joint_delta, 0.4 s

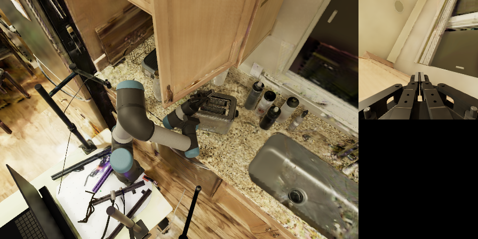R joints -222 -73 124 -276 -86 95, 452 -199 502, 57 -41 71, 58 -41 -70, 1. Camera -110 -497 1435, 35 30 -89, 65 -76 0

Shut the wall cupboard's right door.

R550490510502480480499
